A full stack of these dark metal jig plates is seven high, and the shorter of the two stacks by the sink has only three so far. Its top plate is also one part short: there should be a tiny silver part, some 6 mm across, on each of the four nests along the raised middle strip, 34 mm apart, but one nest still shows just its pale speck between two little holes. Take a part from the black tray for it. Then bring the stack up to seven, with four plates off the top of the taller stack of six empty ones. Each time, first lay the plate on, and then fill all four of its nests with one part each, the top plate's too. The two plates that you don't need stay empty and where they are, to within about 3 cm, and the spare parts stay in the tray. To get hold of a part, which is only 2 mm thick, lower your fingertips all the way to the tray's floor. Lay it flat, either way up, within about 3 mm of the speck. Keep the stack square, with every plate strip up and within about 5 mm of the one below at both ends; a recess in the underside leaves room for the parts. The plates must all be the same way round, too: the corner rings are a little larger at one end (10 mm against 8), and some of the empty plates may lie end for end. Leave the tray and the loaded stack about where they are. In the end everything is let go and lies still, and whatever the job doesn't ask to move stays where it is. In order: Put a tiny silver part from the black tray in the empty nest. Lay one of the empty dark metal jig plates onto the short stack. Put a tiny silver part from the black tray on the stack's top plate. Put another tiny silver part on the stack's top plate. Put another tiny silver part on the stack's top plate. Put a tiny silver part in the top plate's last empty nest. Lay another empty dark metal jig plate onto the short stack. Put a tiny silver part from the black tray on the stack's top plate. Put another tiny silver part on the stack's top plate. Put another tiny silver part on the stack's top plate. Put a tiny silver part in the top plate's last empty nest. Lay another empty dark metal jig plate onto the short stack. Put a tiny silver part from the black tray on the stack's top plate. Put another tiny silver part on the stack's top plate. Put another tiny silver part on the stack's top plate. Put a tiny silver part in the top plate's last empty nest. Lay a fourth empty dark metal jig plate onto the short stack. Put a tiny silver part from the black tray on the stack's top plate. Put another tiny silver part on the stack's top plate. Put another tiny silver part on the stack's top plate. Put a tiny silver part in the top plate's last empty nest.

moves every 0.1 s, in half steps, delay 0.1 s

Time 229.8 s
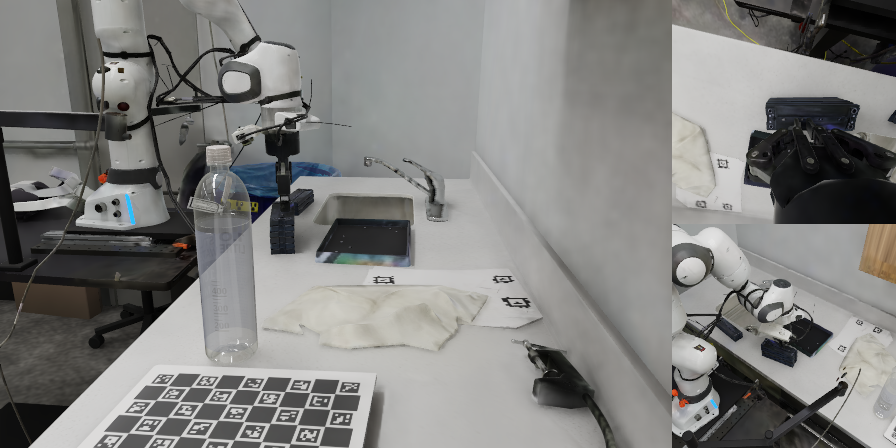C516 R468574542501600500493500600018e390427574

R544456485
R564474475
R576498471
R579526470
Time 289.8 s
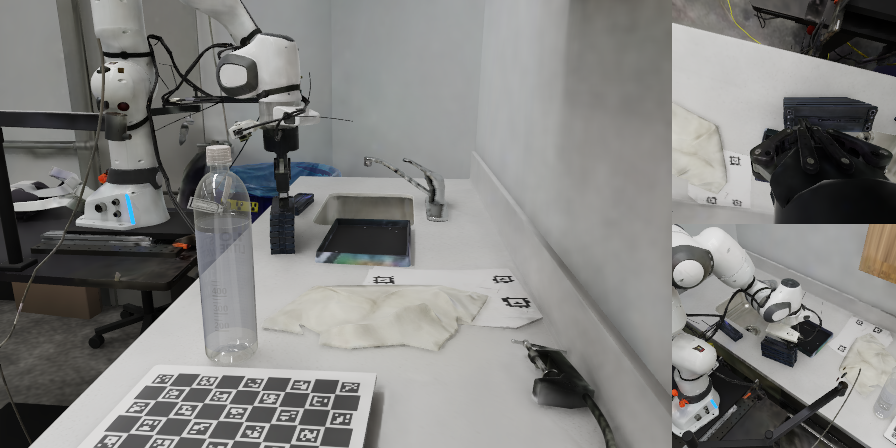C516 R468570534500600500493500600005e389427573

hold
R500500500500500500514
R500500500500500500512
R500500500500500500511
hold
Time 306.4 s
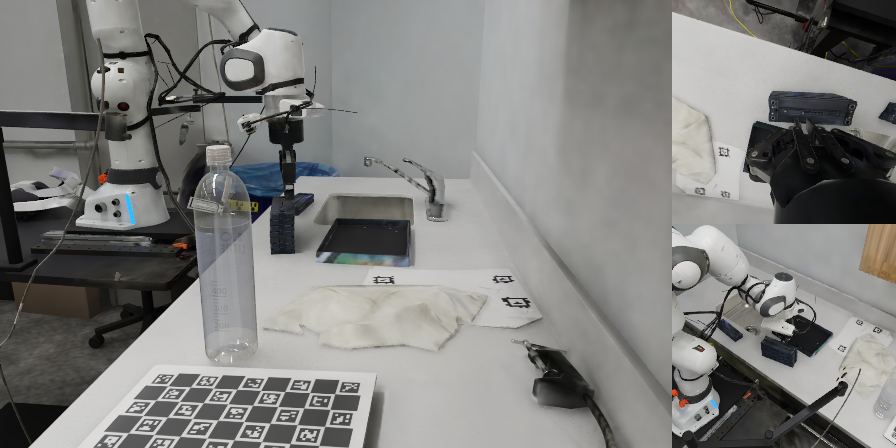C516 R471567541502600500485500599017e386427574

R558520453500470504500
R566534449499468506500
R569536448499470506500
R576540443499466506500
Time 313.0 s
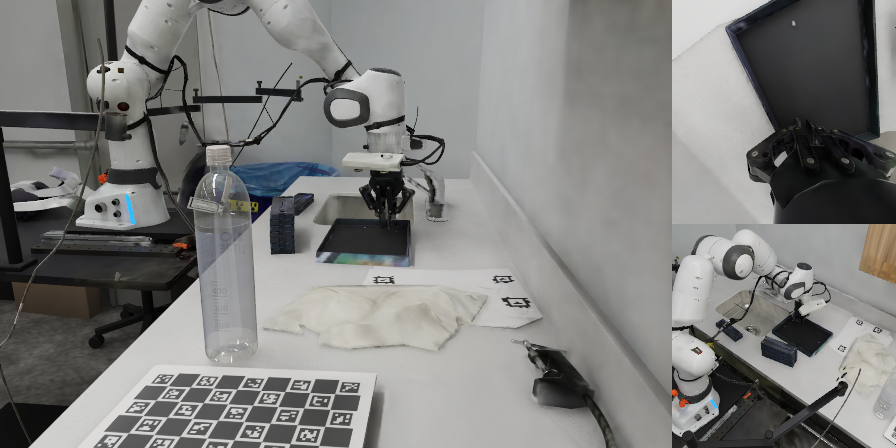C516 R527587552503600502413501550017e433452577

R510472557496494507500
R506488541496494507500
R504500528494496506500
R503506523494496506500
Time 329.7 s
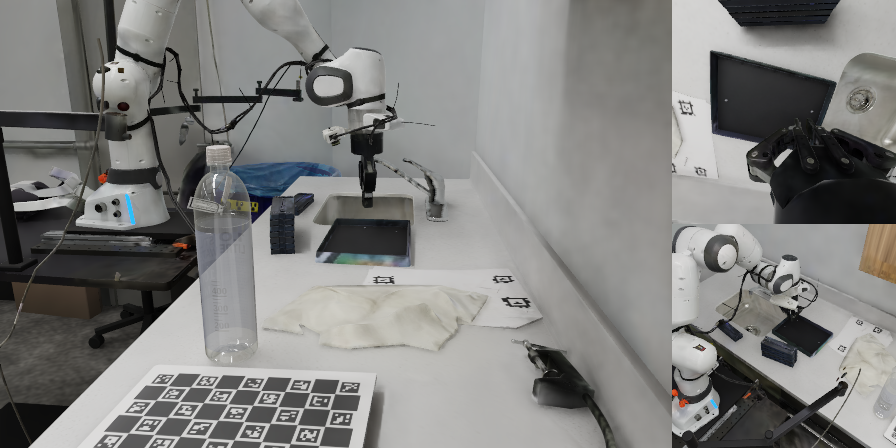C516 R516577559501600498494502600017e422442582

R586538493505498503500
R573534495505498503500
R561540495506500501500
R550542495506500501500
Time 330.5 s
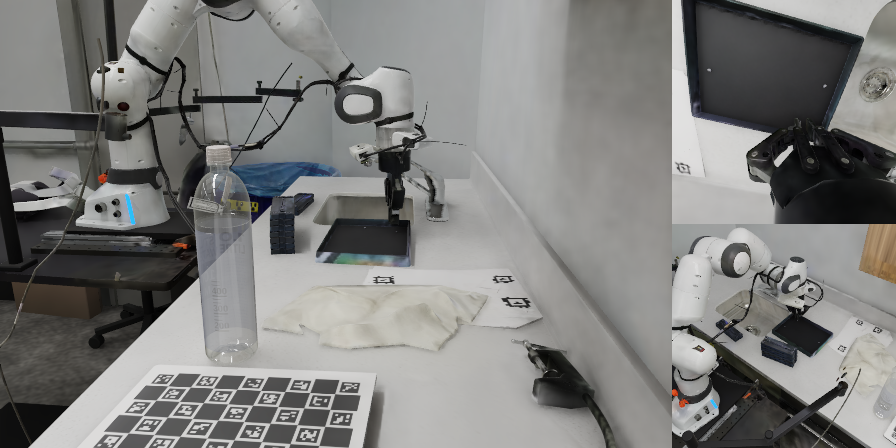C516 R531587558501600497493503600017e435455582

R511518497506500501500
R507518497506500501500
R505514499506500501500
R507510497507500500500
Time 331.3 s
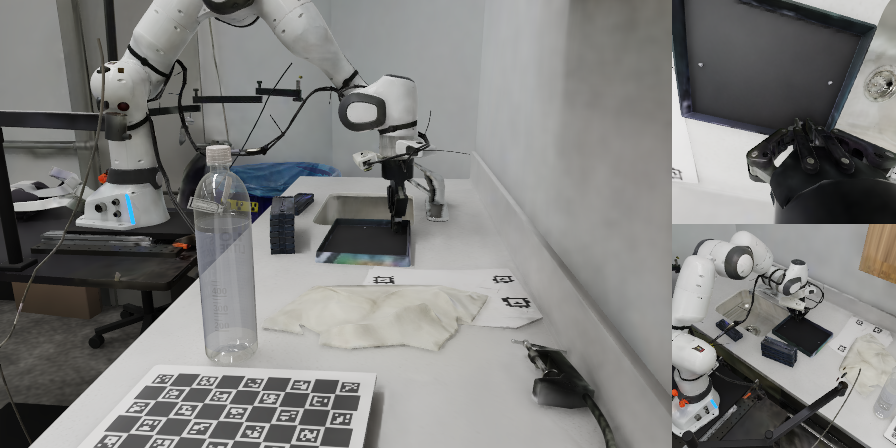C516 R532591558500600498493502600017e438458582

R507504497
R507504497
R508506498
R507506497
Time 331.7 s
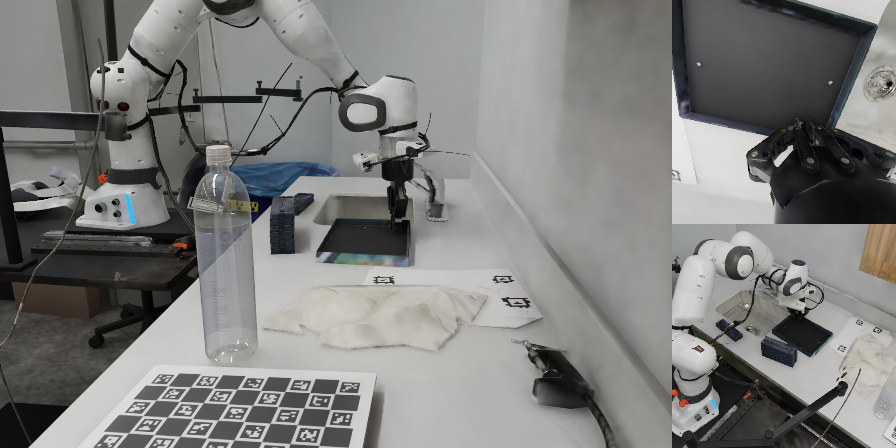C516 R532591558500600498493502600017e438458582

R504506498
R503506499
R504504500
R504504500
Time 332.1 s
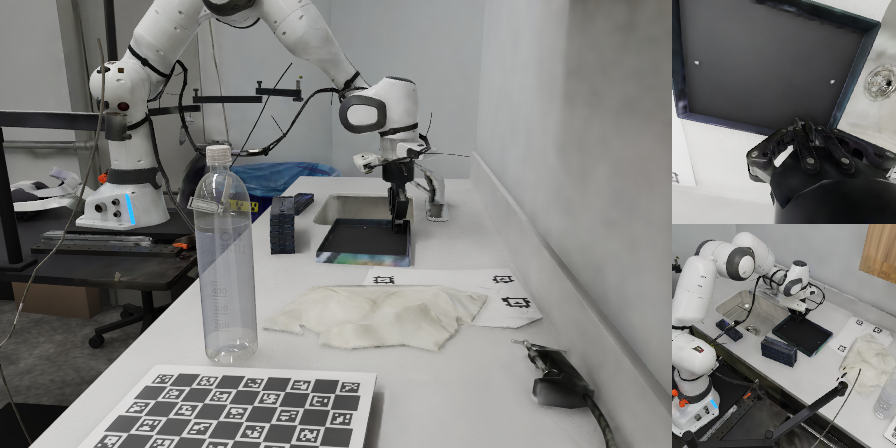C516 R533592558500600499493501600017e438459581

R503504499
R503506499
R503506499
R502506501
R500506500
R500504500
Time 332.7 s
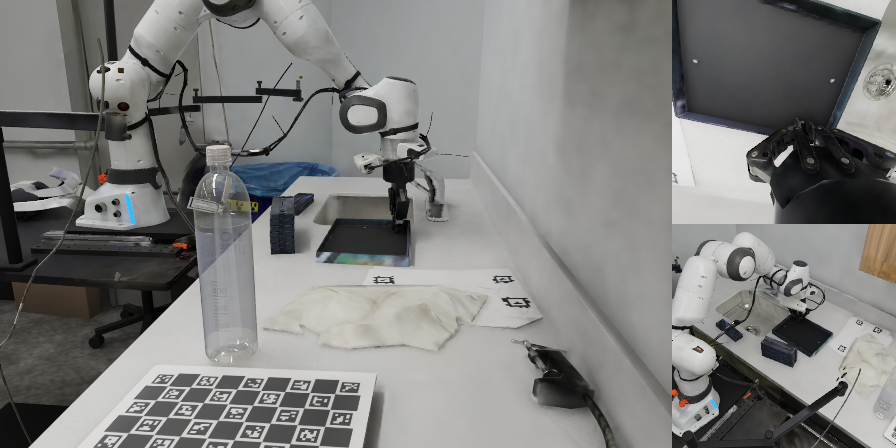C516 R533592558500600500493500600017e438459580

R500504500
R500504500
R500504500
R500504500
R500504500
R500504500
R500504500
R500504500
R500504500
R500504500500500500482
R500504500500500500482
R498504499500500500485
R499504495499500502495
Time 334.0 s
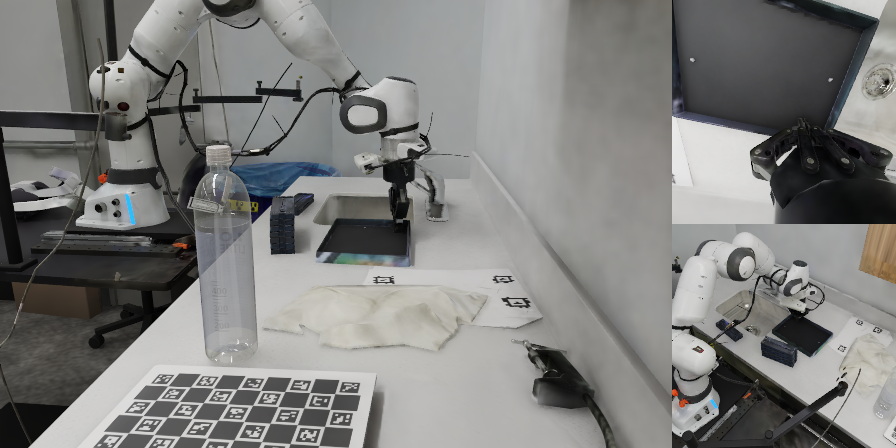C516 R533592559500600500493500600005e438459580

R498504492499500502495
R498504492499500502495
R498504492
R498504492
R498504492
R497504493
R497504493
R497504493
R497504493
R497504493
R497504493
R497504493
R497504493
R497504493
R497504493
R497504493
R497504493
R497504493
R497504493
R497492493
R497480493
R473456491
R449432488
R422420486
R396412487
R381412489
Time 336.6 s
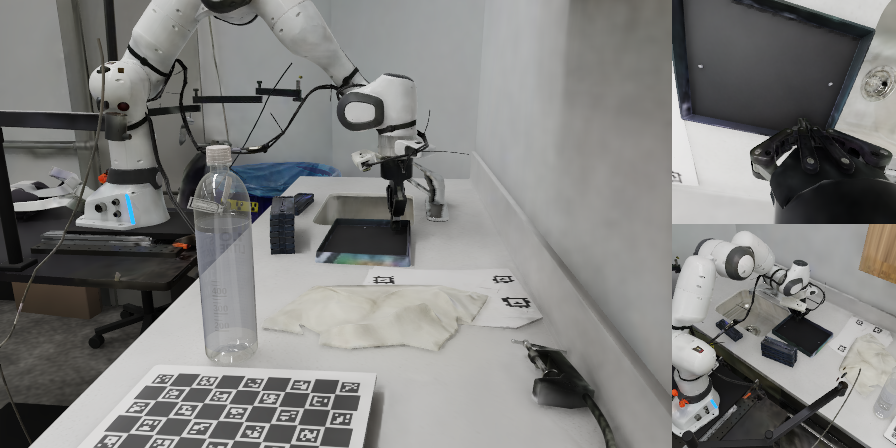C516 R530589557500600501493499600005e436456580

R396426494
R394432495
R389438494
R380438491
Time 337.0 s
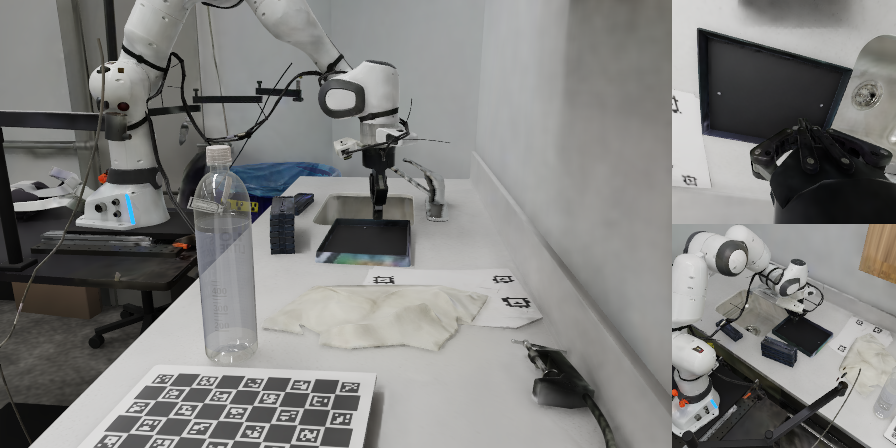C516 R519583556499600502494498600005e428447580

R399444493
R396440494
R394438495
R383436493
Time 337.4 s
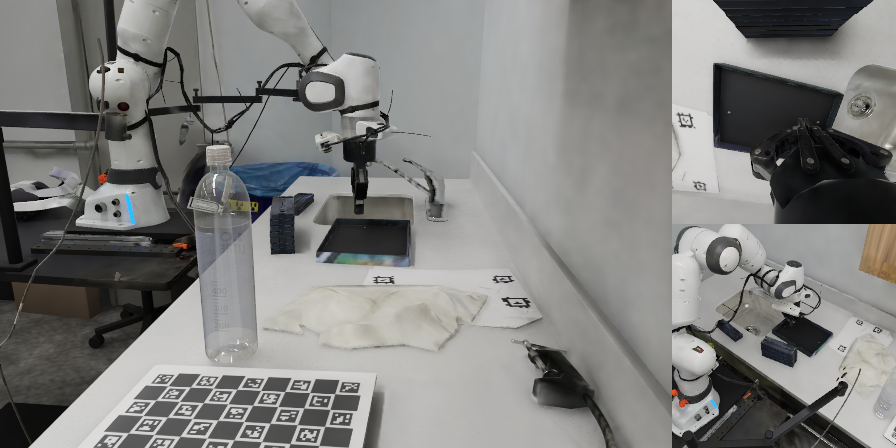C516 R508579555499600501494499600005e420440579

R401444494
R397444497
R394444497
R384442496
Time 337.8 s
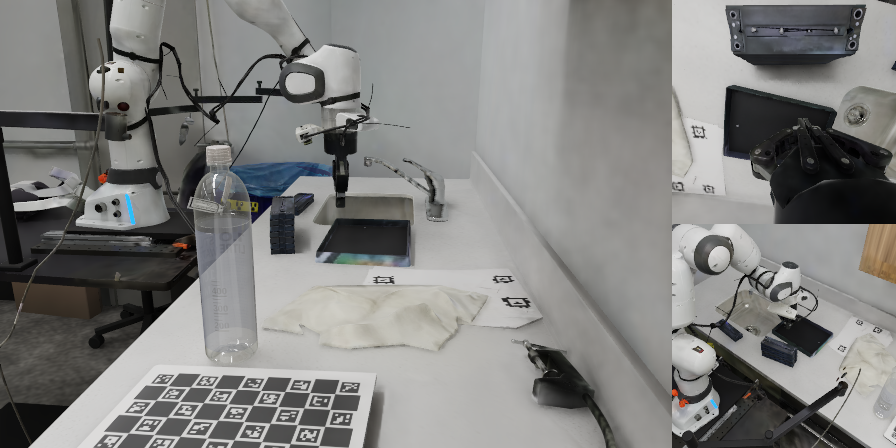C516 R497574553499600501494499600005e410435578

R403448498
R398448499
R393450499
R387454498
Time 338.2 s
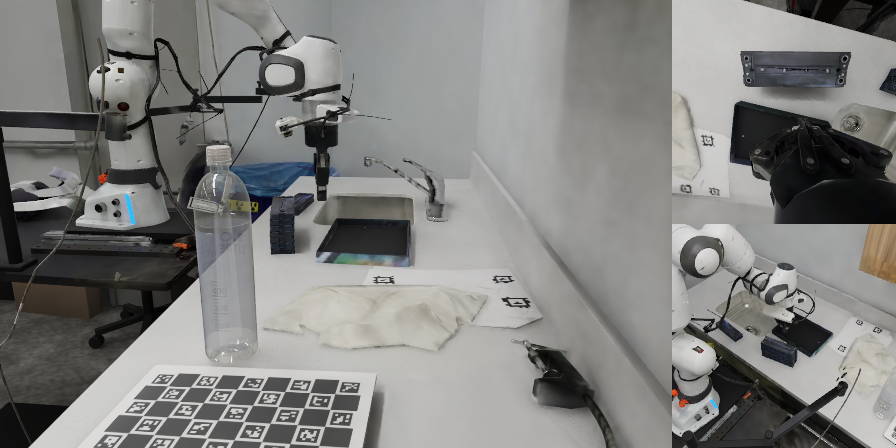C516 R487570552499600501492499600005e400430577

R401458499
R410470502
R421482504
R427492505
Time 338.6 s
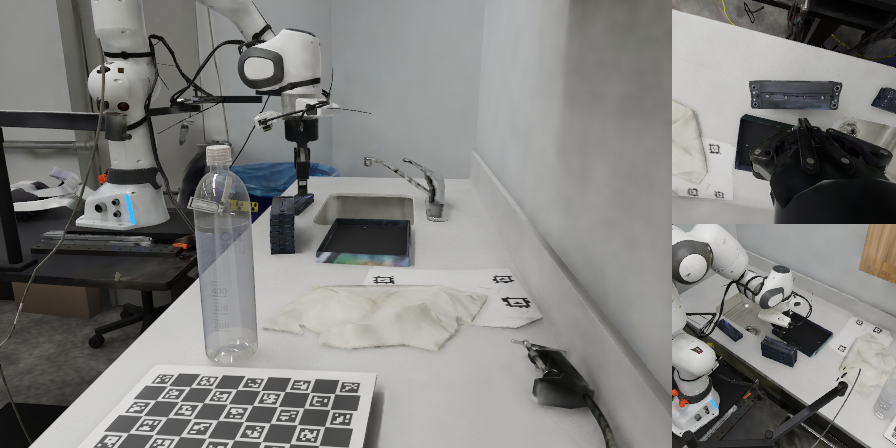C516 R476567550499600501492499600005e390427576

R435496503
R447494503
R460496504
R469498505
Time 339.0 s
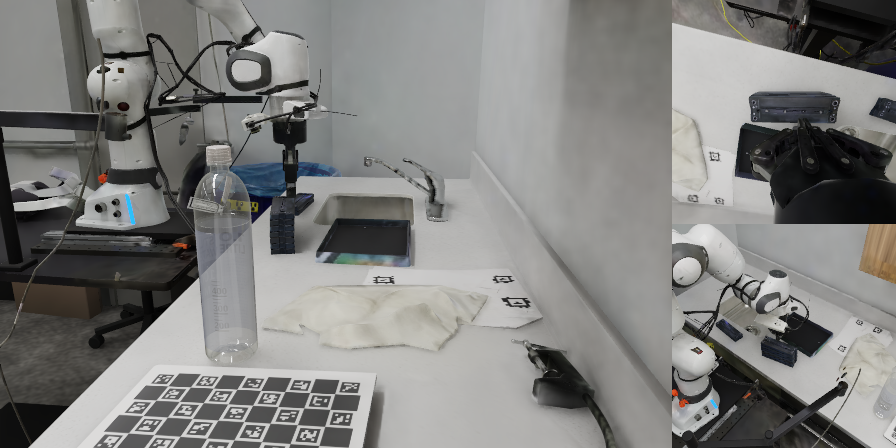C516 R471568550498600501492499600005e386426576

R474502505
R476500504
R477500503
R480498502
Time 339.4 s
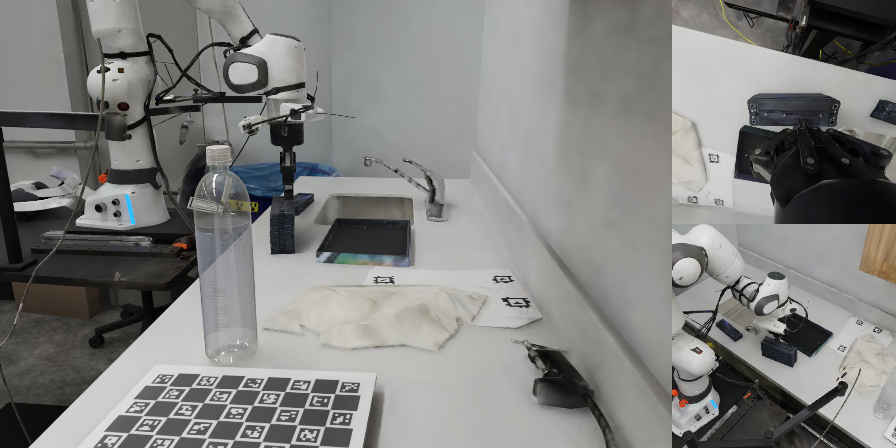C516 R469570551499600501492499600005e386426576

R480496502
R480496502
R482496503
R482496503
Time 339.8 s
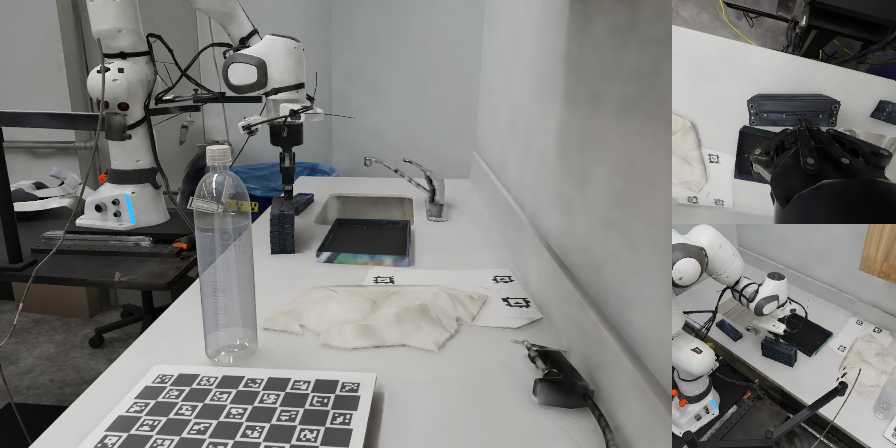C516 R469570551499600501492499600005e386426576

R485496502
R488492504
R491490507
R496492507
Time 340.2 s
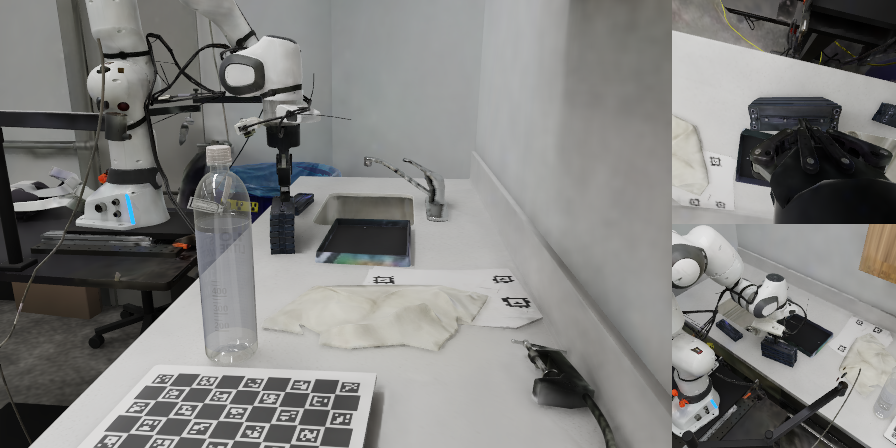C516 R467570550499600500493500600005e385426576

R499494506
R501500503
R502504501
R503506499
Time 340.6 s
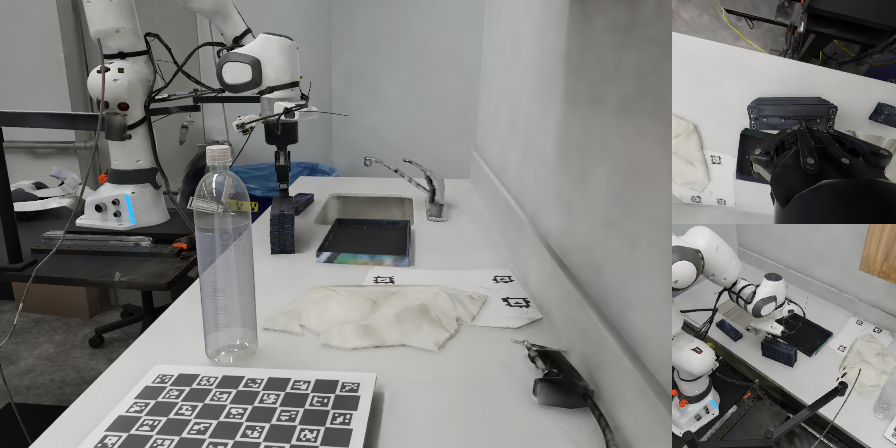C516 R466569551500600500493500600005e382426576

R503508499
R501508498
R502510497
R502510497
R504510498
R504510498
R505510496
R505510496
R505510496
R505510496
R505508496
R504506498
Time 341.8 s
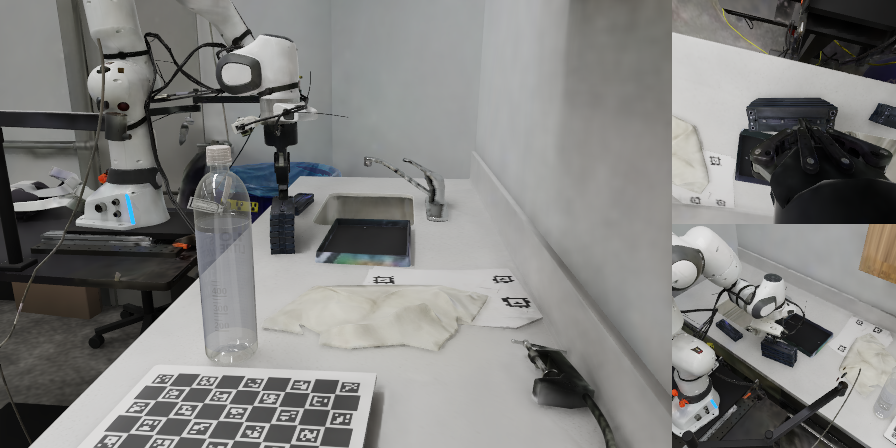C516 R466570551500600500493500600005e383426576

R505504499
R505500499
R507498500
R507498500
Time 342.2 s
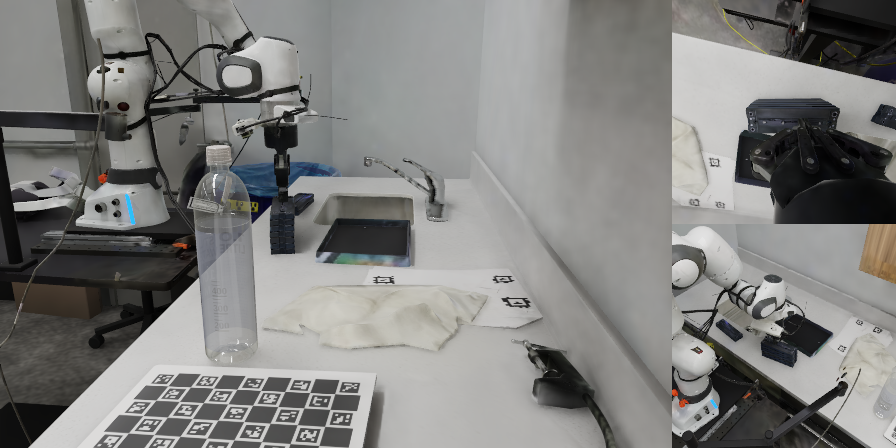C516 R466571551500600500493500600005e384426576

R504498500
hold
hold
R498500503
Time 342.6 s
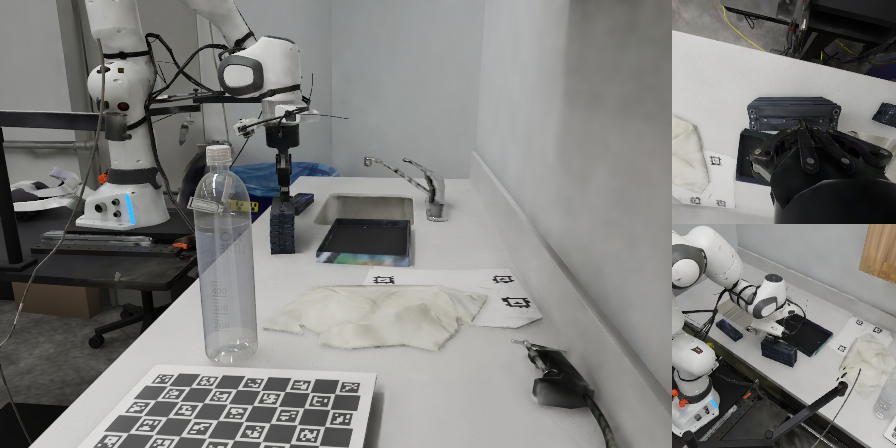C516 R467571550500600499493501600005e385426576

hold
hold
hold
hold
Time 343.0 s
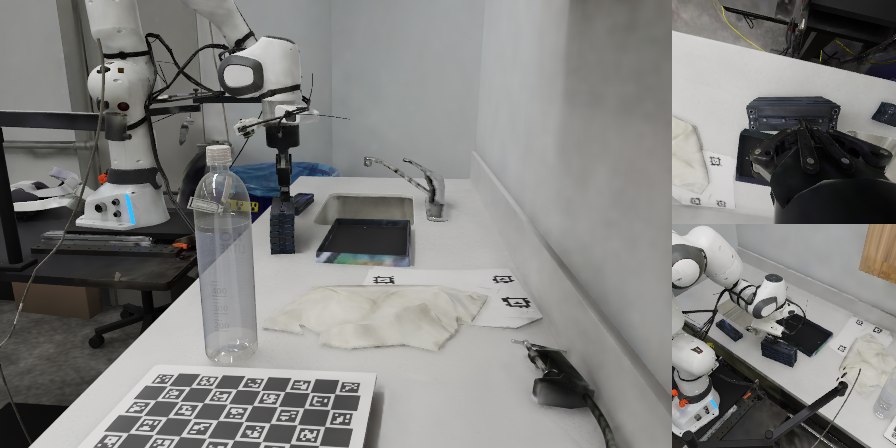C516 R467571551500600500493500600005e385426576

hold
hold
R497500501500500500514
R497500501500500500512
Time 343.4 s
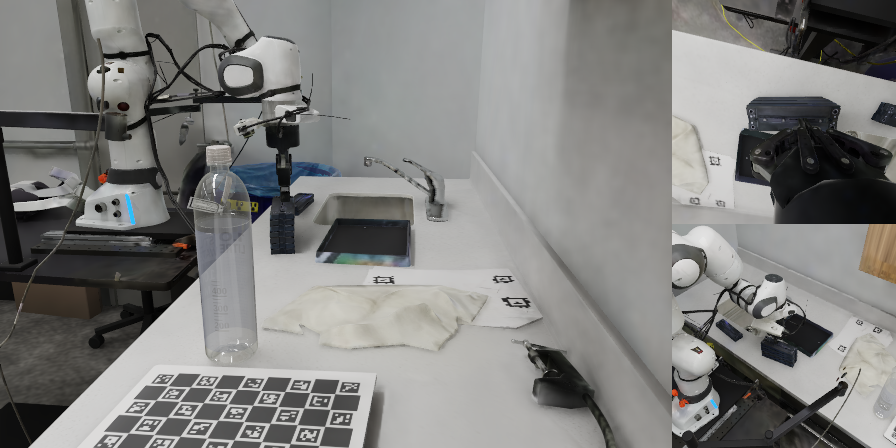C516 R467571551500600500493500600005e385426576

R497500501500500500512
hold
hold
hold
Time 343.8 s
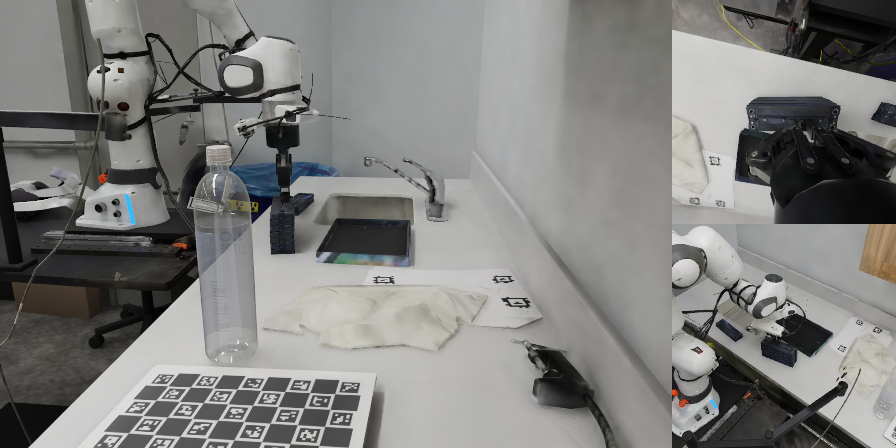C516 R467571551500600500493500600018e385426576

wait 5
R497488501
R500476500
R499444495500500500540
R500414488501500498540
R500390477499500497540
R499378467498500496540
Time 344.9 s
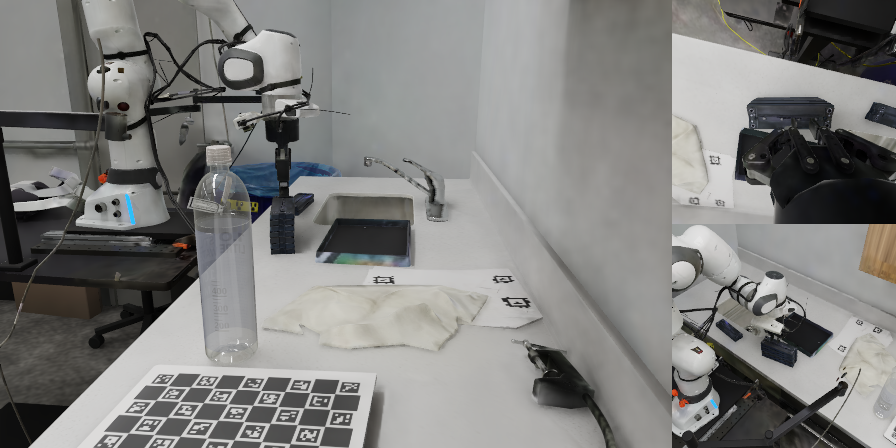C516 R467566551499600502493498600034e380426576

R496398465497500498540
R493420468494500499540
R494452475494500499531
R495476481495500501523
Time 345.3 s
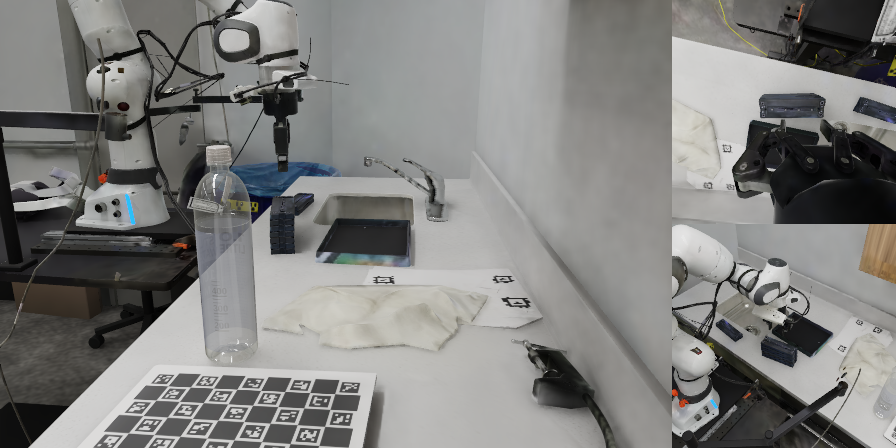C516 R467552549501600503494497600069e369425576

R496488484495500501514
R499494483495500501505
R499494483495500501500
R499494483495500501500
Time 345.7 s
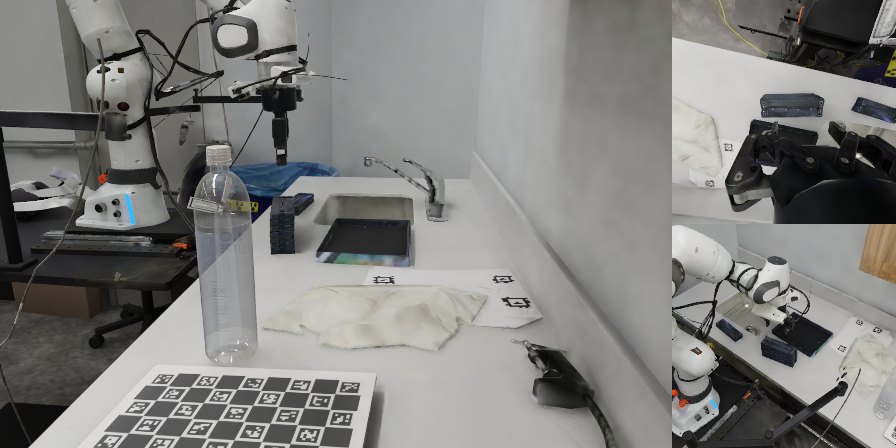C516 R466551549501600503494497600088e367425576

R500494484495500501500
R502494489
R501494494
hold
